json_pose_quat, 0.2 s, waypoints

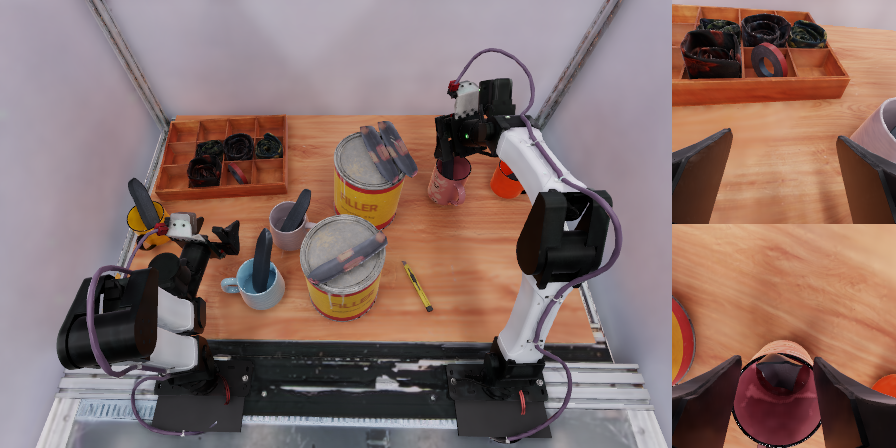R 516 -245 141, 64 28 -71, 38 -92 -3, 58. L 321 305 109, 99 -14 0, -14 -98 13, 86. Camera -118 12 854, 51 2 -86, 2 -100 -2
{"right": {"position": [0.516, -0.245, 0.141], "rotation": [0.085, -0.909, -0.175, -0.369], "gripper": 0.058}, "left": {"position": [0.321, 0.305, 0.109], "rotation": [0.094, 0.705, -0.003, 0.703], "gripper": 0.086}}

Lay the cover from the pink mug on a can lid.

{"right": {"position": [0.519, -0.246, 0.143], "rotation": [0.084, -0.907, -0.174, -0.375]}}
